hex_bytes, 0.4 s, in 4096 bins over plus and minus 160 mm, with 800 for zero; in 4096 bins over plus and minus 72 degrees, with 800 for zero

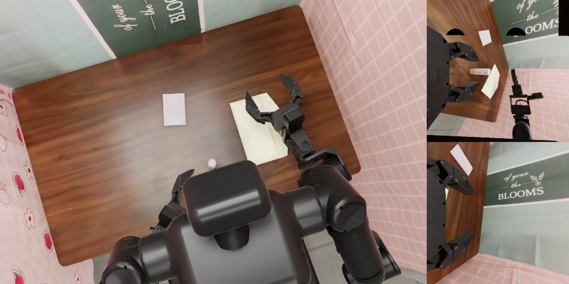R 144 1223 365, -45 27 85, 88 1 47, 108. L -30 1279 78, 49 38 79, 85 0 -53, 66. Camera 1353, 0 99 15, 100 0 0

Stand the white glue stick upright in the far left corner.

8008008008008008000008147FEA0D7F97FF7FF86D
